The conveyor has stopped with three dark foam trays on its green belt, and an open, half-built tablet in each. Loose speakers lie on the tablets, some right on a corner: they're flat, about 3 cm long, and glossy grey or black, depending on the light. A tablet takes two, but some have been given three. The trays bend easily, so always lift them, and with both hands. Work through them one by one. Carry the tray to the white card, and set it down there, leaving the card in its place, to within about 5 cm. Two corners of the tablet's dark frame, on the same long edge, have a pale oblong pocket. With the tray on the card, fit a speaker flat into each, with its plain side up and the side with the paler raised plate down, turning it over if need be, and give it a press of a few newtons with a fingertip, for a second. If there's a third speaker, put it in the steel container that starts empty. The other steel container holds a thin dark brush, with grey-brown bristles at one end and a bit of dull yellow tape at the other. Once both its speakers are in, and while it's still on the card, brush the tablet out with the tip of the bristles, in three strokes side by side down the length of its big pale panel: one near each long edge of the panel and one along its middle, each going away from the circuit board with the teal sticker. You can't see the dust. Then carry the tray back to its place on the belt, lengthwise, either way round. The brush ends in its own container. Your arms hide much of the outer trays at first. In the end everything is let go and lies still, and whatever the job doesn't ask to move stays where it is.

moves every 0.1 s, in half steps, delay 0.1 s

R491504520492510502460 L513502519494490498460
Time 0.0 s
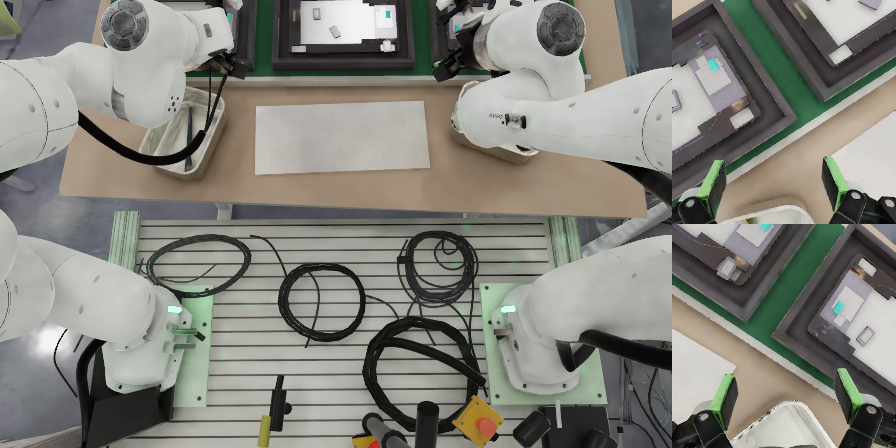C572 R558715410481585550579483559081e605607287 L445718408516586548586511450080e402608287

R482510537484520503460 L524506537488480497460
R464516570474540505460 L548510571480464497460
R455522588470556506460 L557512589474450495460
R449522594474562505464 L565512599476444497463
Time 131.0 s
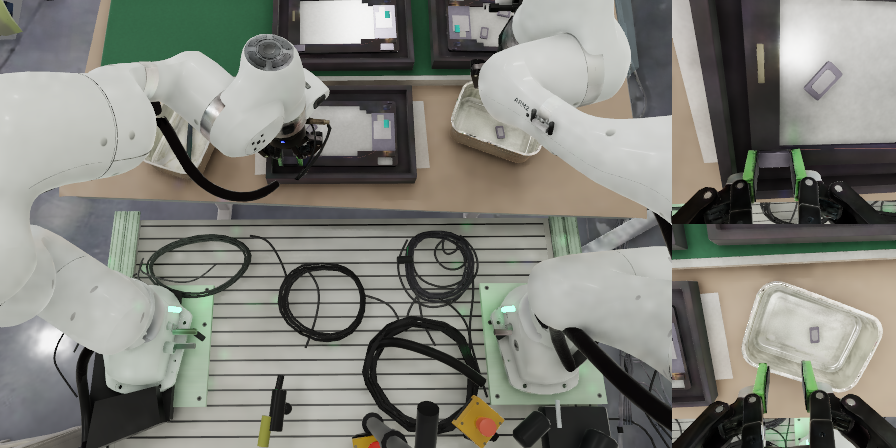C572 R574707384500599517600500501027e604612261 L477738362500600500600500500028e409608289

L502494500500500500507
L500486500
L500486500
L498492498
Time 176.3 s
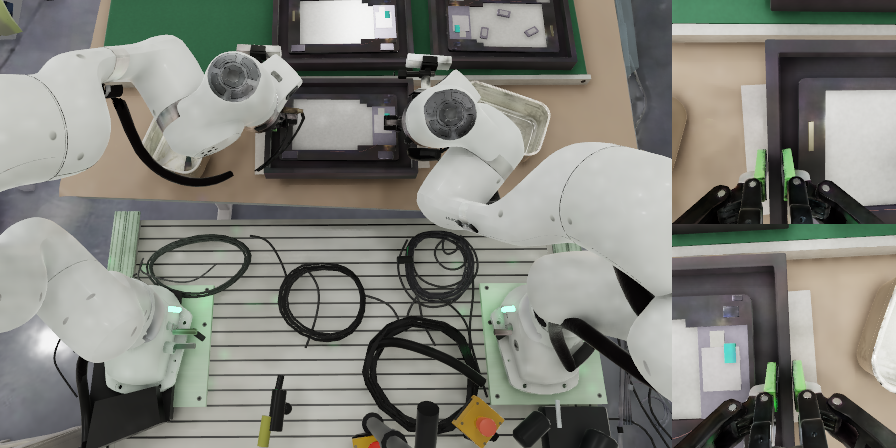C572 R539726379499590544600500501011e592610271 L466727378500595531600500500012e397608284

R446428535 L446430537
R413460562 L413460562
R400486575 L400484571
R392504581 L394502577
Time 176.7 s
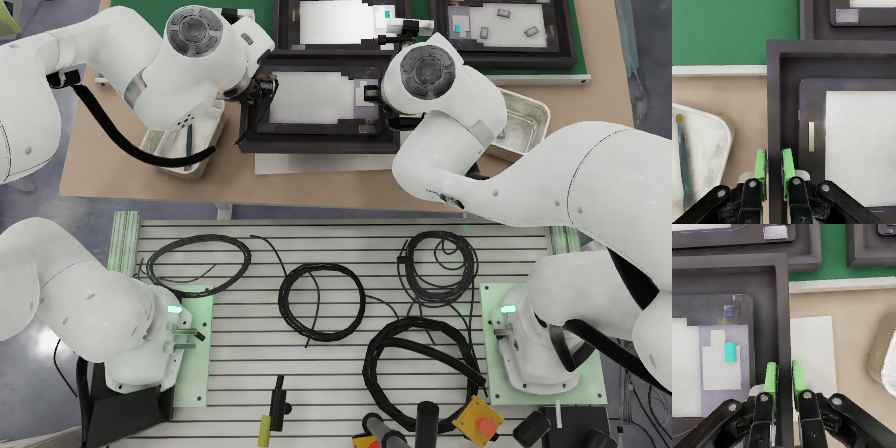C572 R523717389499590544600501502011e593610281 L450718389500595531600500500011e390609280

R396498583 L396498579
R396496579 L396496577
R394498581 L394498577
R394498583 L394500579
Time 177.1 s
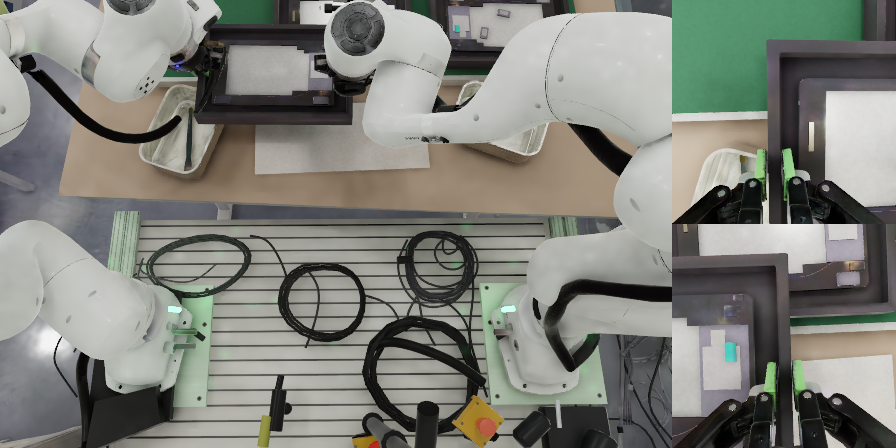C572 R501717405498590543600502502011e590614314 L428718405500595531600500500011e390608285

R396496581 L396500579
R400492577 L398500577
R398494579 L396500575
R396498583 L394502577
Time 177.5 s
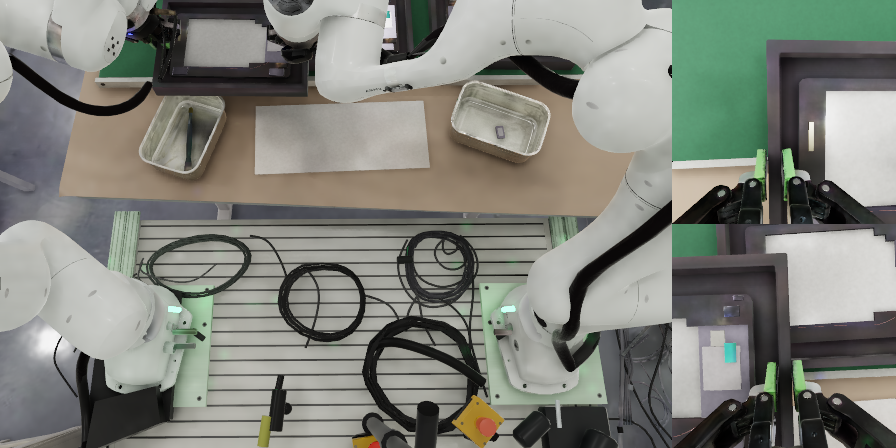C572 R479717421498590543600501501011e583630340 L406718421500595531600500500011e393609295

R396496583 L394502579
R404512579 L402518575
R412528572 L406536571
R448524545 L446528541
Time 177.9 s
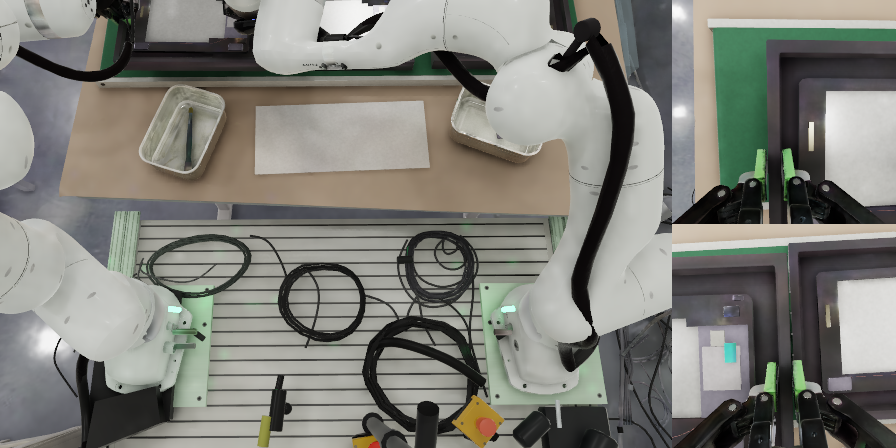C572 R458722436498590543600501501011e565650348 L385722436500595531600500500011e400611308

R472528529 L471534525
R485536517 L483542513
R485542513 L484548509
R493530510 L492532508e505510524
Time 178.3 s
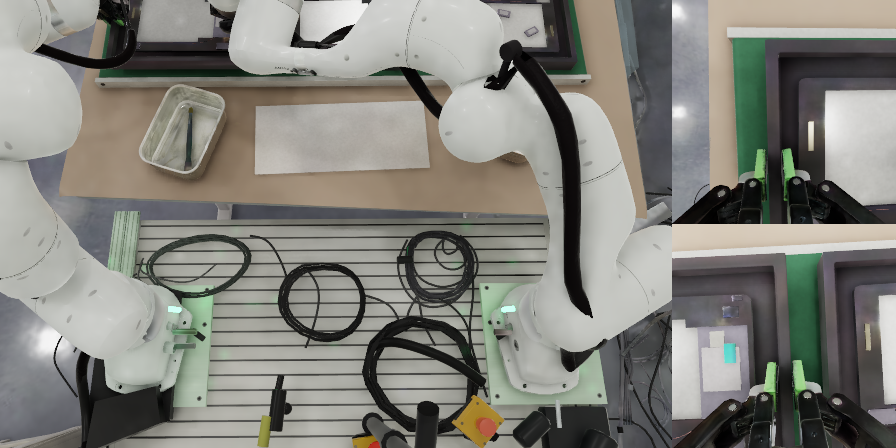C572 R453731440499590543600501501012e556662348 L380731439499595530600501500012e406614318

R504498504 L502502502e490500499
R502502500 L500502498
hold
hold
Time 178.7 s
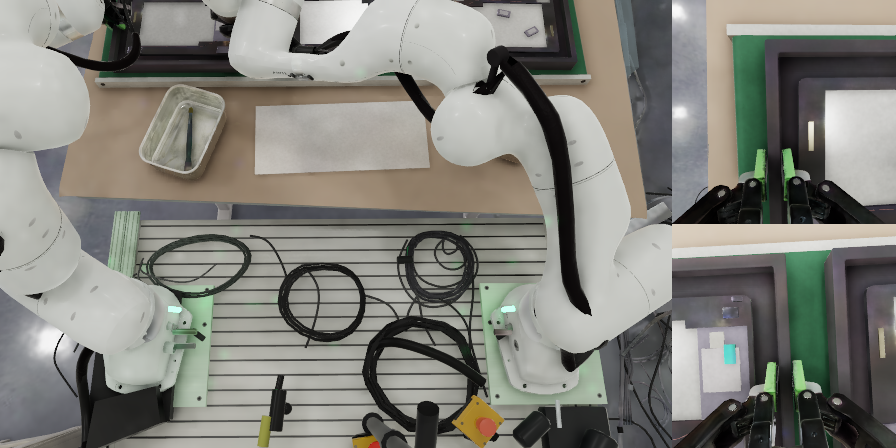C572 R453731441499590543600500501011e555665348 L381732440500595530600500500011e407615321

hold
hold
R500494498500500498514 L498496500500500500514
R500490498500500498513 L498492500500500500512
R510464499500500500513 L506466498500500500512
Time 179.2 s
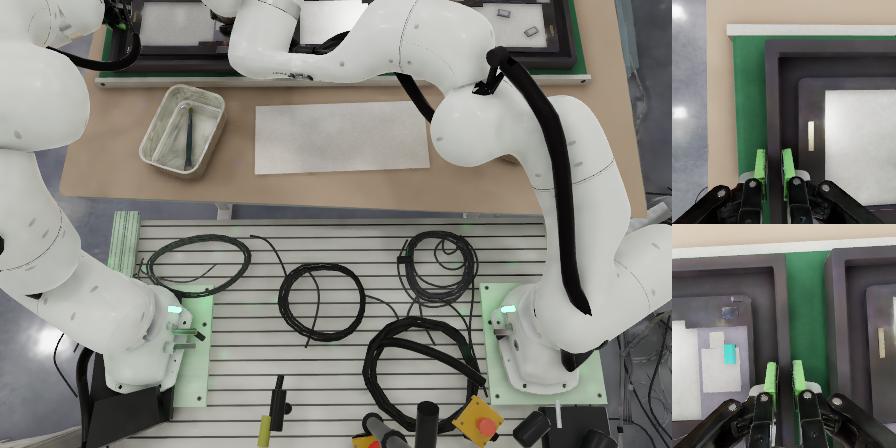C572 R453730441500590544600499501019e556663348 L380732440500595531600500500018e406615319

R514444497500500500505 L518440499500500500505
R562456497498500500500 L566450497500500498500
R598484495 L600478499502500500500
R628506497494498502500 L630504501504500502500
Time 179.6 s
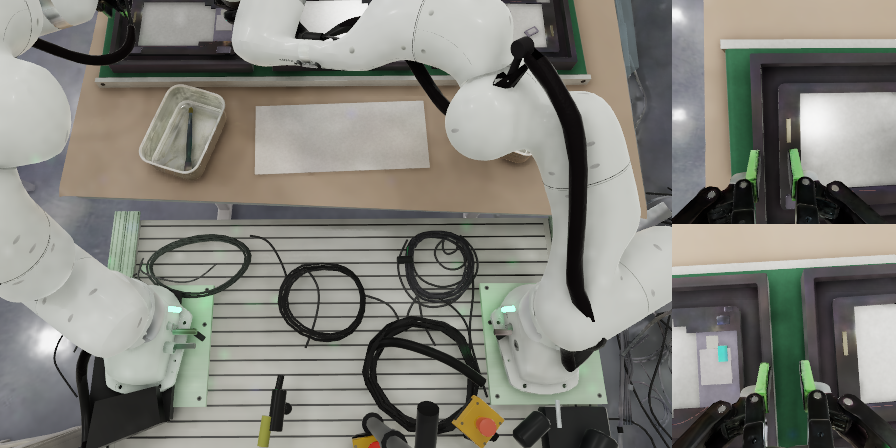C572 R465722442502590544600498500024e564653348 L392723440501595532600499499024e405613314

R628504495494498504500 L628502505506498502500
R621500490 L622498500
R619500490498498502500 L624496500504498498500
R623502490496498502500 L626498502504500500500
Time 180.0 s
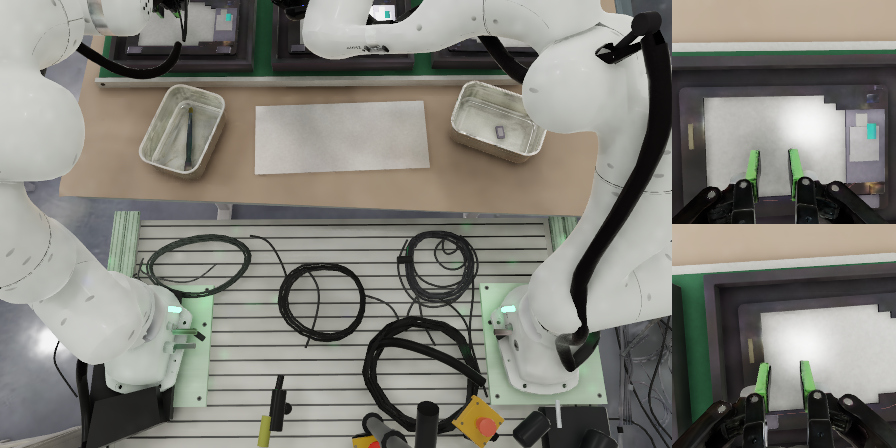C572 R492722442501591542600499500024e584635346 L419723440501594535600500499024e410613313

R623500492 L624498504506500500500
R621500492496498502500 L624498506
R619500492 L626498504504498500500
R620500494496500502500 L624498506504498502500
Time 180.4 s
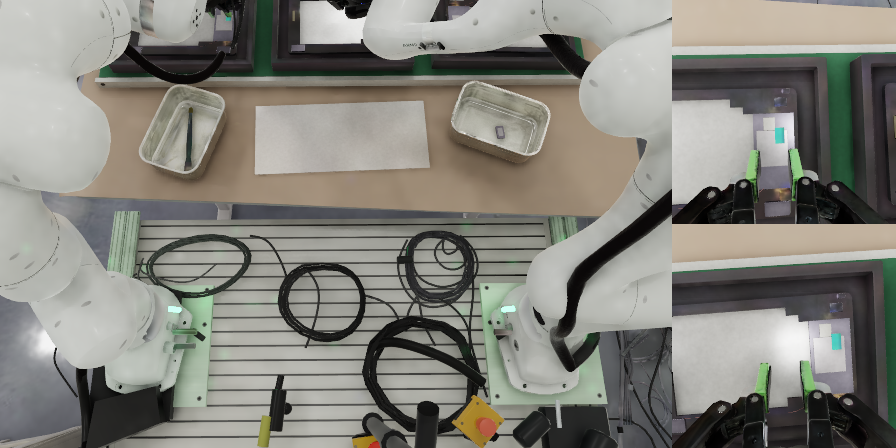C572 R519722442501592539600499500024e596624337 L445723441501592538600499499024e418614314

R618498494496500502500 L626500504504498502500
R618498494 L624498504504498500500
R618498494496498502500 L624498504504498500500e545522514
R618500494 L624498504504500502500e547526516
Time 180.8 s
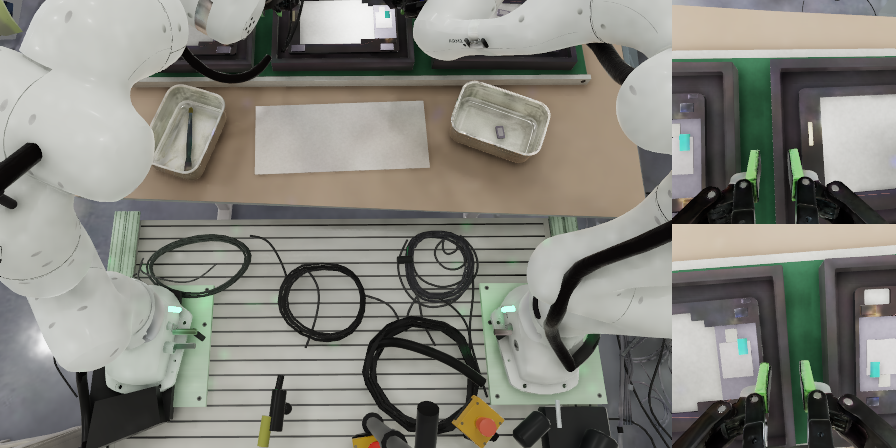C572 R546722442501593537600499498024e603617328 L472723441501591542600499499024e429619316

R616500498496498502500 L624498506504498502500
R616500496 L626496506504498500500
R616500498496498502500 L628498505504498500500
R616498498 L624498506504498500500
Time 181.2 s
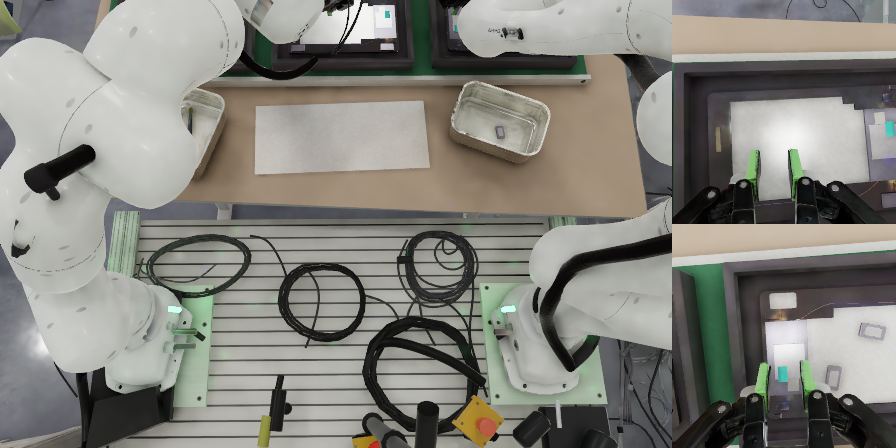C572 R573722443501594535600500498024e607613320 L499722442501589545600500499024e440626319

R616500500496498502500 L624498506504498502500
R618500500 L628498505504498502500
R616500500496498500500 L628496505504498500500
R614500500 L626496506504498500500
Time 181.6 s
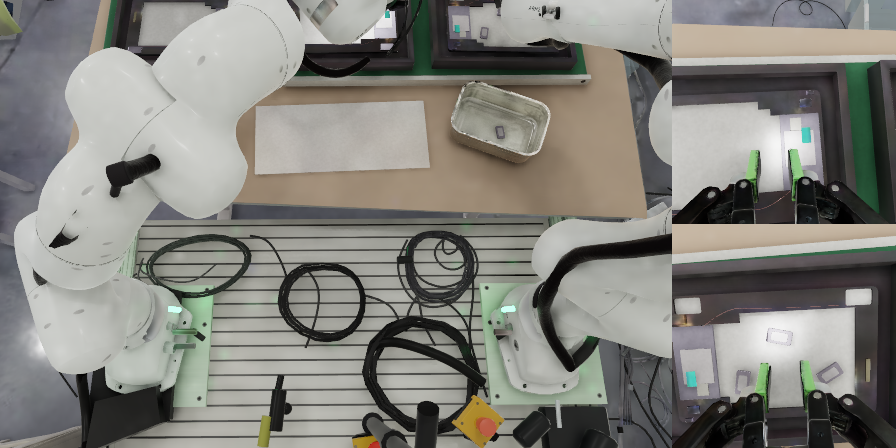C572 R599722443501594533600500498024e610612316 L525722443501588548600500499024e453637322

R614500500496498502500 L624498506504498500500
R600502503 L610500506
R584506504 L596504505
R548510504 L562504507
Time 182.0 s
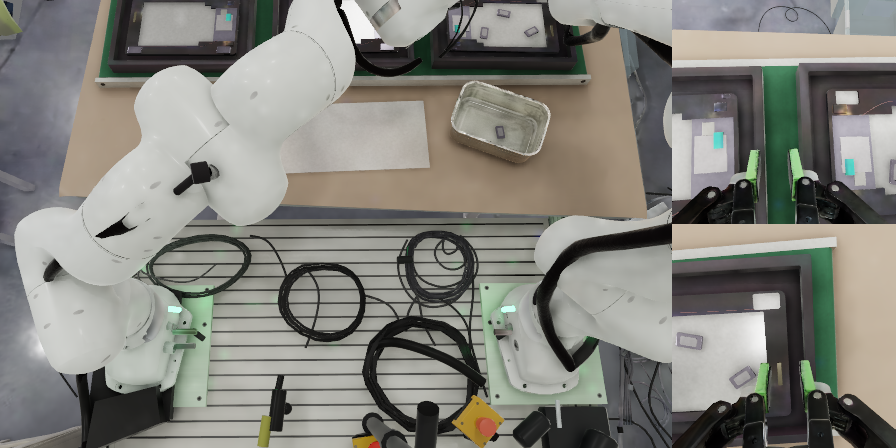C572 R622722443501595531600500498024e613612316 L548723443500587550600500499024e462652326

R532508502 L542504504
R508502504 L518500499
R496500504 L506496498
R492500504
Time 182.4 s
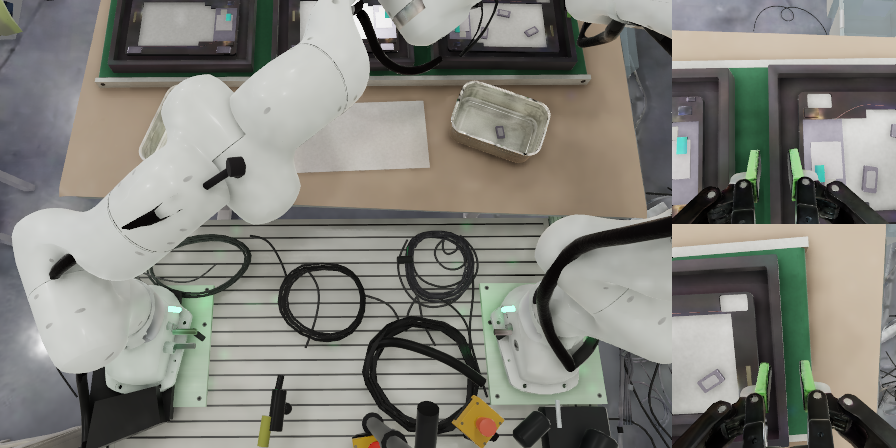C572 R627723443500595531600500498024e615613317 L553724444500587550600500499023e465662330

R492502502
R494502502 L502500496
R494502502
R494502502
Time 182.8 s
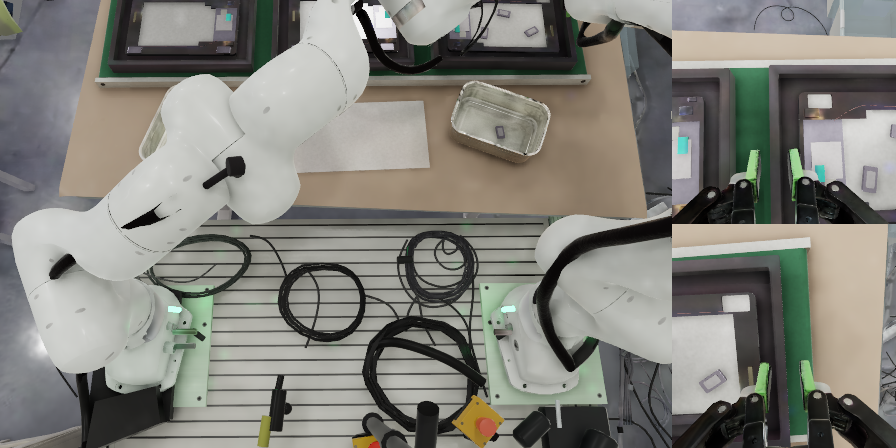C572 R627723443500595531600500499024e615613317 L553723444500587550600500499023e465662330

hold
hold
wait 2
R500512502 L500512500
R498524502 L500524500500502500500
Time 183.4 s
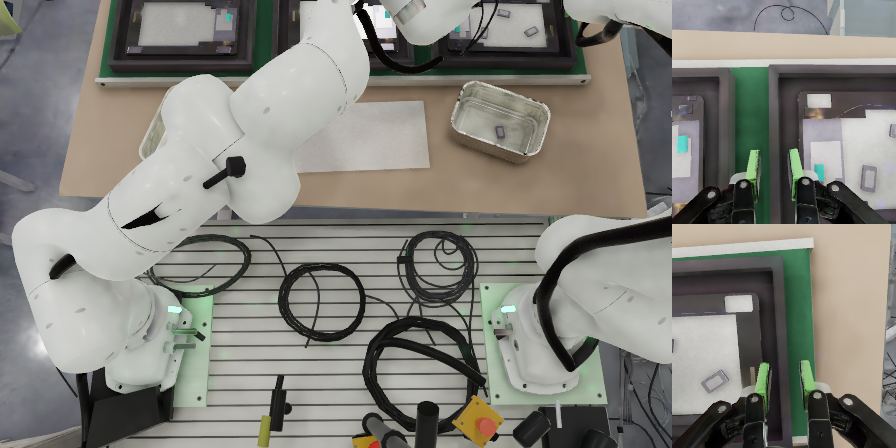C572 R626724443500595531600501499024e616613318 L553724444500587549600500500023e465662330

R500528502 L500528500
R500522500 L502520500
R500514500 L500512498
R500514500 L500512498
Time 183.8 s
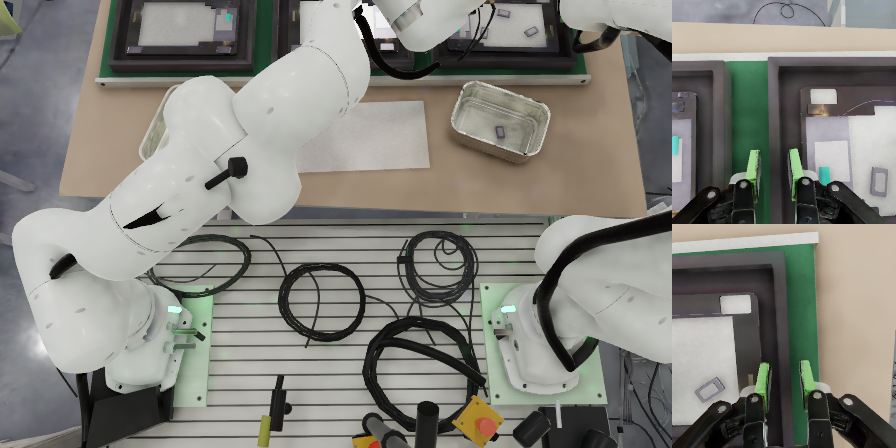C572 R626729443499595531600501499024e618614320 L553728444500587549600500499023e465663330

R502516500 L500516500
R502516500 L500514500
R500512500 L502512500
R500506500 L500506500
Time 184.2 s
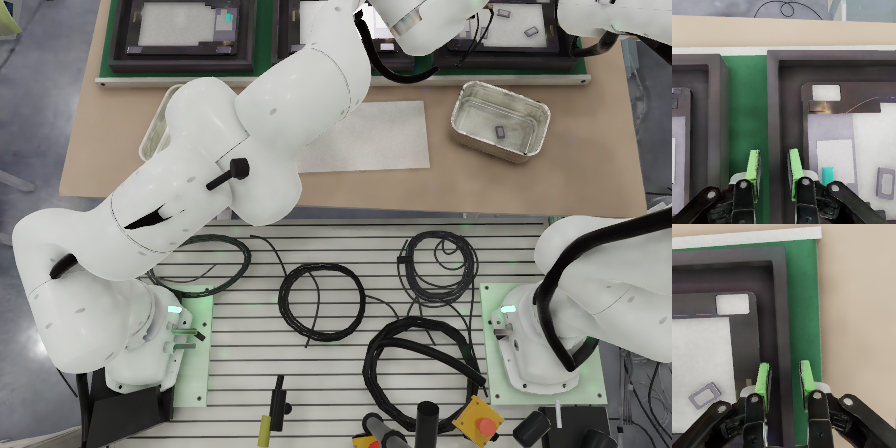C572 R625732444499595531600501499024e619615321 L553731443501587549600500499023e465663330

hold
hold
hold
R500500498500500498476 L500498502502502500476
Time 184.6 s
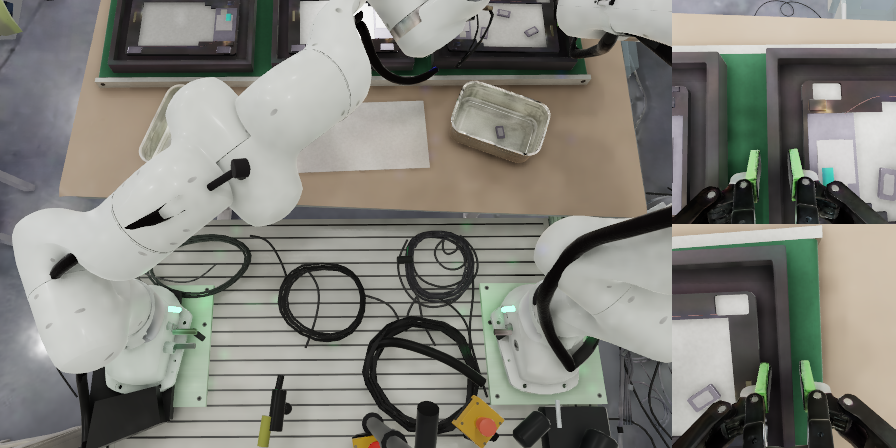C572 R626732444500595531600501499024e619615322 L553732443501587549600500499023e465663330

R500500498500500498476 L500498500502502500476
R500498498500500500479 L498498498500500500478
R500496498500500500488 L500496500500500500487
R500480500500500500489 L500480500500500500488
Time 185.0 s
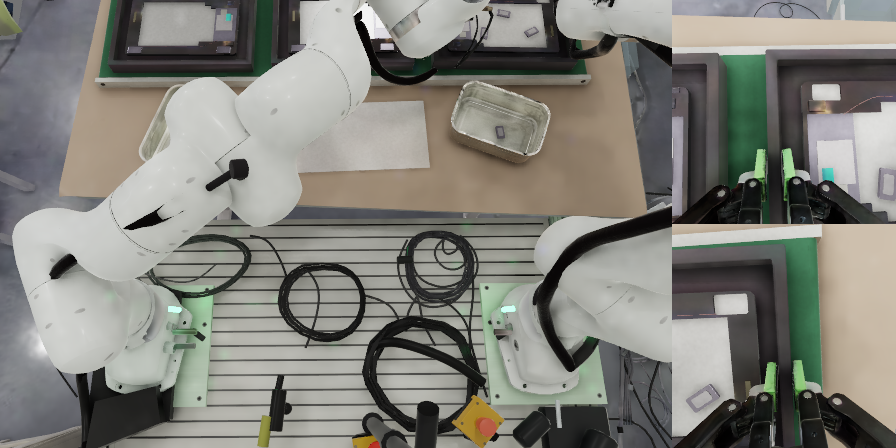C572 R626732443500595531600500499012e618614321 L553732443501587550600500498011e465662329

R500464500500500500489 L500466500500500500488
R483440487498500500489 L483440487500500502488
R465428472 L465428474
R429444446 L434444451
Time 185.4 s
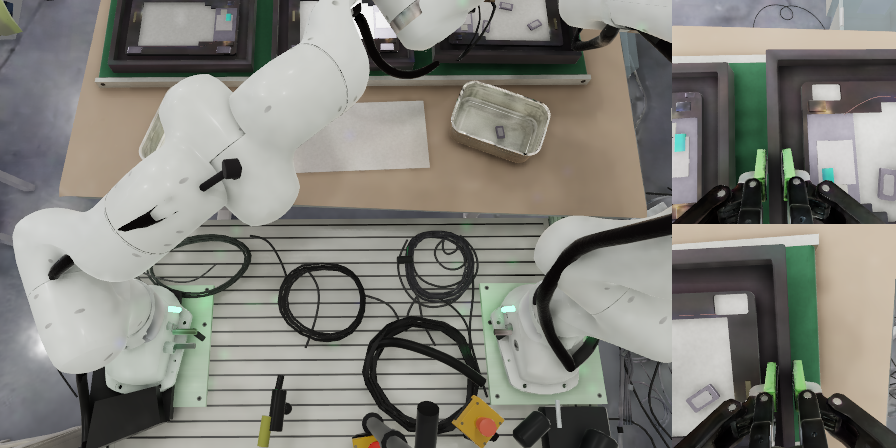C572 R623722442500595531600500499012e613612316 L550721442500587550600501499011e463655326

R448476457 L448478459
R436496451 L437498449
R421498444 L423498440
R392494418 L392492414
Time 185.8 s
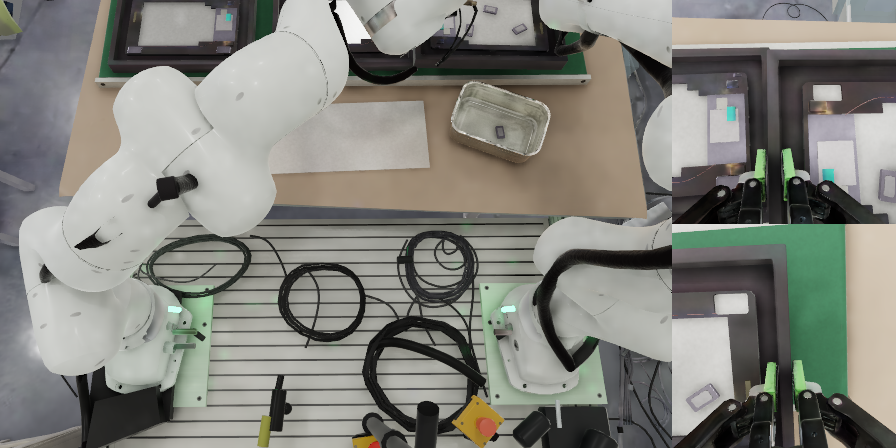C572 R609719431500595530600501499012e601609304 L536718431499587550600501499011e455636316

R388494412 L388494410
R398498421 L400498419
R398500425 L400498421
R396498421 L398496419
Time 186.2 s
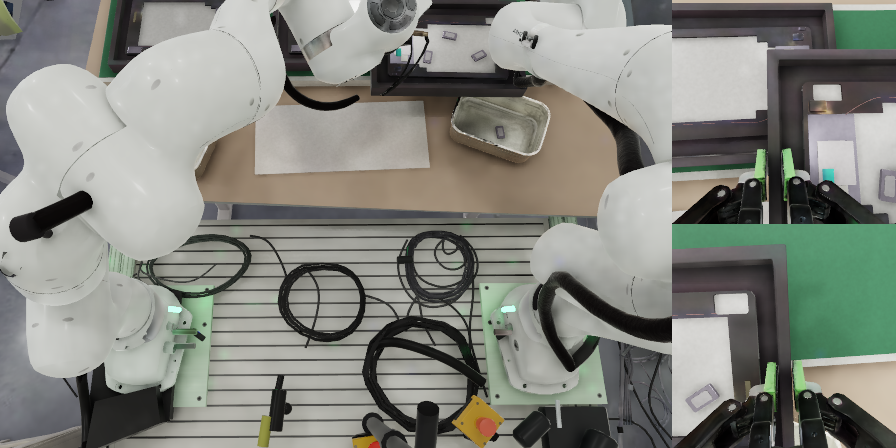C572 R586718414500595530600500500012e589609286 L514718414499587550600501499011e436619305

R394496418 L398494419
R396498421 L400496419
R396498423 L398494421
R396498421 L398494419
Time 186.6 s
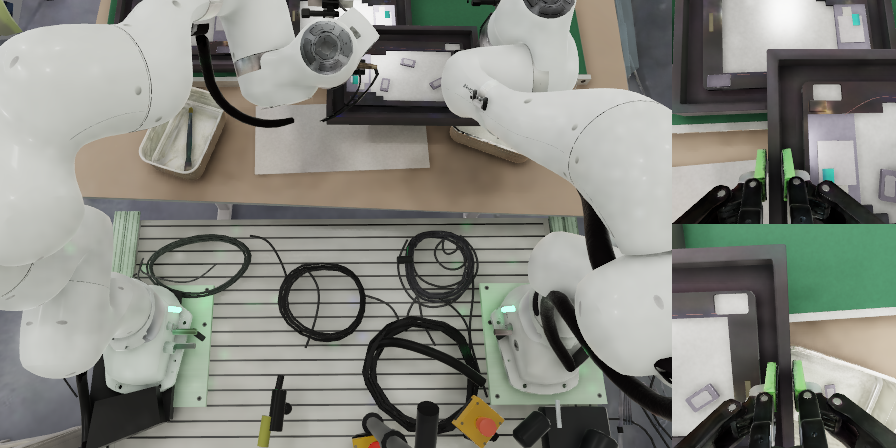C572 R564718397500595530600500500012e584613270 L492718397499587550600501499011e409610301

R398506423 L402500421
R402512425 L404508423
R417544438 L421540436e422508462
R431570448 L435564447e468504466
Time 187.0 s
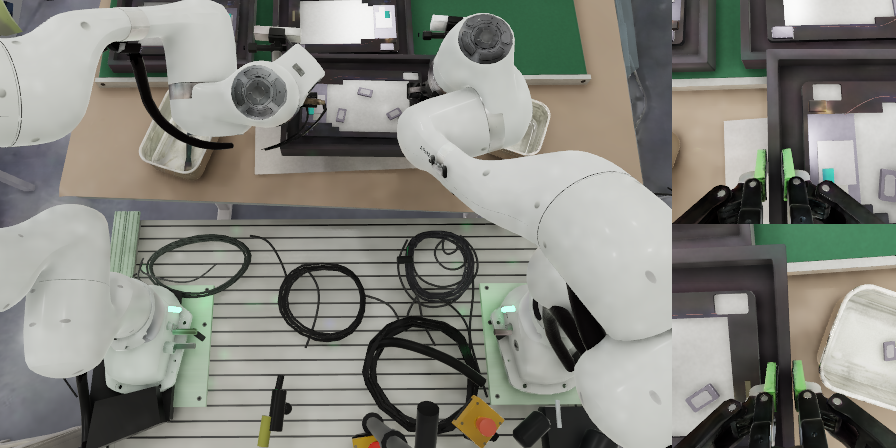C572 R544721381500595530600500499012e582616261 L471721382500587549600501499011e386610297

R463582474 L467576472
R484572495 L488566491
R502544508 L506540506
R502528504 L504524504
